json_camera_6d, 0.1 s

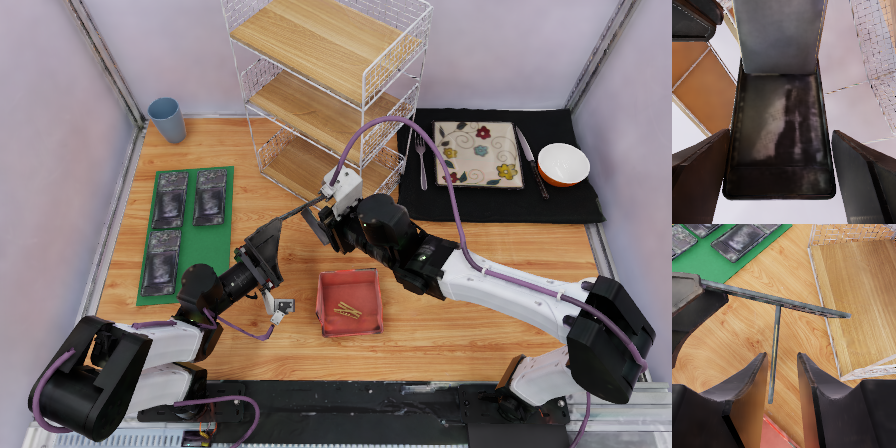R -16 -9 874, -65 -41 64, 70 -64 31, 23. L -116 12 906, 75 -57 34, -28 19 94, 75. Camera 971, -2 -51 -86
{"right": {"position": [-0.016, -0.009, 0.874], "rotation": [-0.283, -0.653, -0.702, 0.704, -0.638, 0.310], "gripper": 0.023}, "left": {"position": [-0.116, 0.012, 0.906], "rotation": [0.603, 0.797, 0.016, -0.277, 0.190, 0.942], "gripper": 0.075}}

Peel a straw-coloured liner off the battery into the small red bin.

{"right": {"position": [-0.019, -0.013, 0.870], "rotation": [-0.271, -0.655, -0.705, 0.708, -0.632, 0.315], "gripper": 0.023}, "left": {"position": [-0.116, 0.012, 0.906], "rotation": [0.603, 0.797, 0.016, -0.277, 0.190, 0.942], "gripper": 0.035}}
